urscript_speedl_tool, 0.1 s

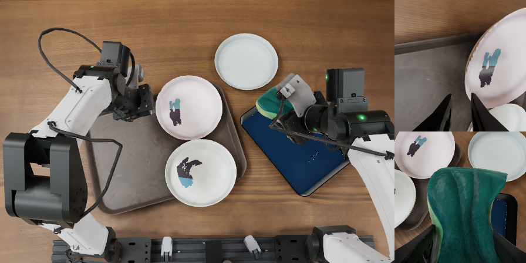R 190 726 270, -40 82 40, 72 2 69, 51. L -142 814 316, 30 95 11, 94 -31 15, 22. Camera 890, -1 95 30, 100 1 0

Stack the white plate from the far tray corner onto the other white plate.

speedl(in_tool([0.000, 0.000, 0.000, 0.00, 0.00, 0.00]), a=5) # right
rq_move(128) # right
speedl(in_tool([-0.006, -0.006, 0.032, 0.00, -0.01, 0.03]), a=5) # left
rq_move(194) # left
